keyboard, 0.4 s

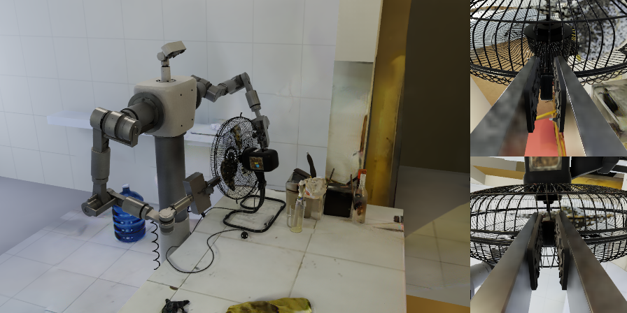R -81 754 1756, 64 -18 75, 22 97 4, 9. L 130 688 2133, -19 8 -98, 21 98 4, 10. Camera 998, 0 34 94, 100 0 0

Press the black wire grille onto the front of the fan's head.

R> d1 r3 x9 L> d2 r2 x10
